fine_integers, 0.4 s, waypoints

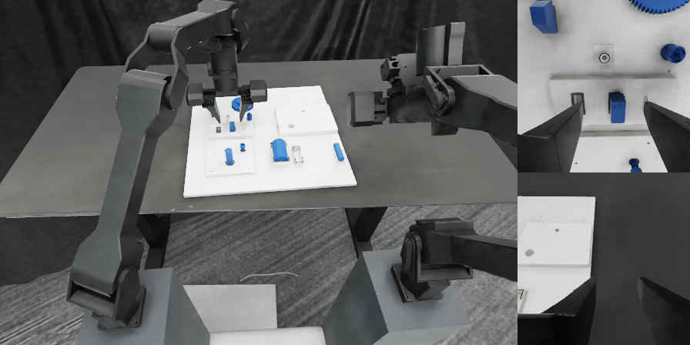R 302 -252 150, 77 1 -64, 1 -100 -1, 33. L 431 61 48, -4 0 -100, 0 -100 0, 49. Camera -171 32 533, 65 -4 -76, -8 -100 -1
30175,-25235,15049,-28390,-72,-13252,3286,43083,6106,4757,31400,-28,-667,4903

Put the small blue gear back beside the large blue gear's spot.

30174,-25236,15048,-28402,-82,-13258,3261,43170,14579,17455,30027,-79,5252,4976
